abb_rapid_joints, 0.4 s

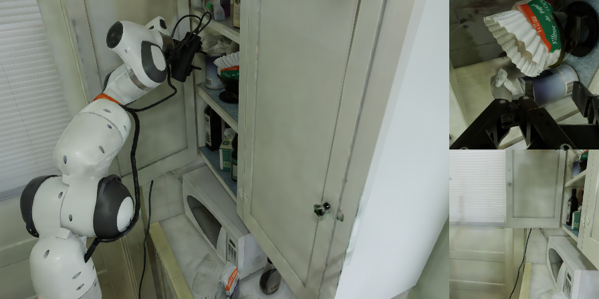R joints -7 1 16 -79 -36 137 -42, 734 45 836, 86 -26 -43, -36 27 -89, 48. Camera -285 -455 1235, 77 32 -55, 38 -93 0
MoveAbsJ [-6.7,1.4,15.9,-79.0,-35.5,137.5,-42.3], vmax, fine, tool0;
g_MoveTo 48.4;

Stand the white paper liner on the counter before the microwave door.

MoveAbsJ [-8.5,8.1,15.6,-73.0,-28.3,139.9,-54.3], vmax, fine, tool0;
g_MoveTo 48.5;
